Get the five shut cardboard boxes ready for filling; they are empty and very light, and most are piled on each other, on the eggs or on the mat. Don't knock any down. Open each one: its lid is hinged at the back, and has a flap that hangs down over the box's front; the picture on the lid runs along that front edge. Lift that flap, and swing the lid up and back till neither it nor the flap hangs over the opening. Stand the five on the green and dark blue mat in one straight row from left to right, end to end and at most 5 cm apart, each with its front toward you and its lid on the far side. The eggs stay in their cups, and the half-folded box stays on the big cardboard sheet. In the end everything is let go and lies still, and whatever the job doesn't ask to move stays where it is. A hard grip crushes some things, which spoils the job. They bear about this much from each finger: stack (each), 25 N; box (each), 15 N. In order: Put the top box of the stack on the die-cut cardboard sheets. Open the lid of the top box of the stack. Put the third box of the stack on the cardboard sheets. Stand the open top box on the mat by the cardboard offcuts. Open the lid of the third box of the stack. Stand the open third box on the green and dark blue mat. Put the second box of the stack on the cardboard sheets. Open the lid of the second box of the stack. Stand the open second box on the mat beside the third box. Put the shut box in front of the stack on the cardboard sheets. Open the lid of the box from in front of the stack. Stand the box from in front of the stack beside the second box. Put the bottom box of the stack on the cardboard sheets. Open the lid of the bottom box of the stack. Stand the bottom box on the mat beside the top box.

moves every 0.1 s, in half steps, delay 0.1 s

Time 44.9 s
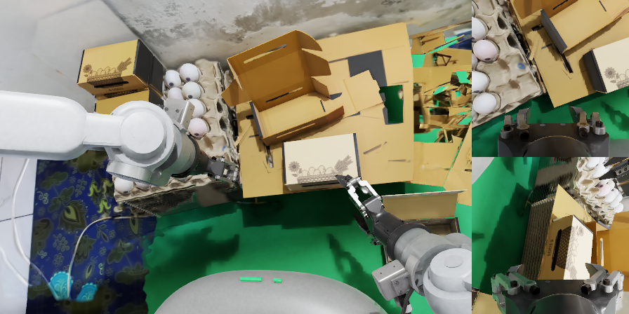C563 R488698301451564560478425562096e583589224 L432686313503599511596500471061e357557300

R467502533513518509500 L467494491498480500494
R460506526511516509500e480558518 L461494492496480500494e445528475
R473504515505508506500e486536503 L475496494498488500494e456536478
R488504519505508506500 L485498493498490498494
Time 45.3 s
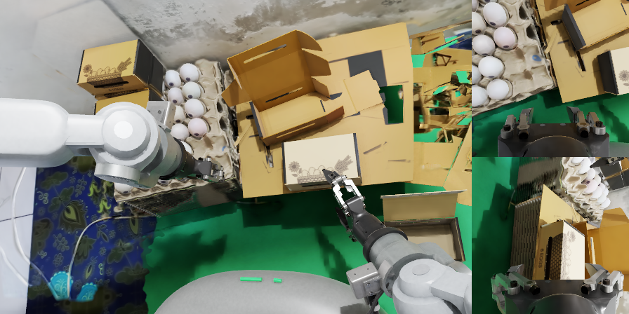C563 R482699306455557569488420558096e580598228 L426685311502599510599500484053e350560296

R492506525507510505500 L483494494498490500494
R490512517506508503500 L480496496498488500494
R492508517506506503500 L485496495500490500494e470528483
R493506513504506502500 L486496497500492500494e470534481
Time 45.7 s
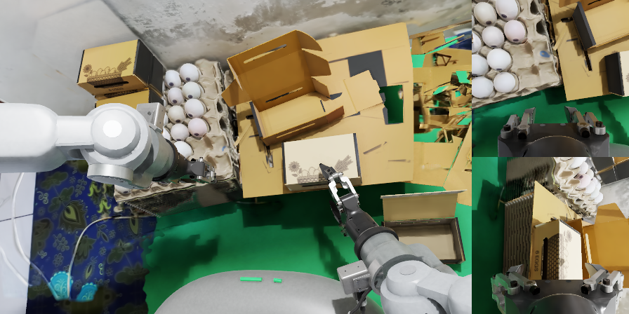C563 R480700310457552574494417555096e577603229 L422685311501600509600499491045e345563294

R495504513502506502500 L491496495498494498494
R493504511502504504500 L492496499500494500494
R495506513504504504500 L489496495500494502494
R495506511504504502500 L489498493498494500494e480526484
